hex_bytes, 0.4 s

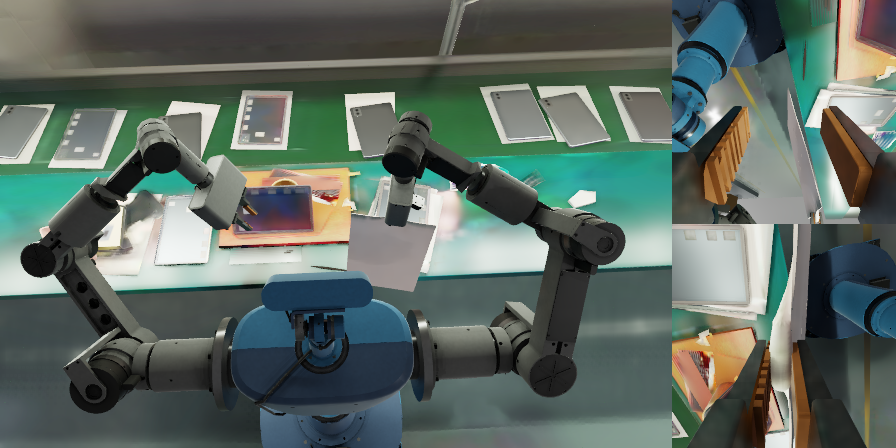R 132 816 493, 0 100 0, -18 0 -98, 8. L -208 822 488, 43 90 -8, 18 0 98, 35. Camera 1159, -1 87 50, 100 1 0

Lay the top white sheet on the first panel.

46899D7EF7F57FD86CFFF2C48CD88E82173D86B789
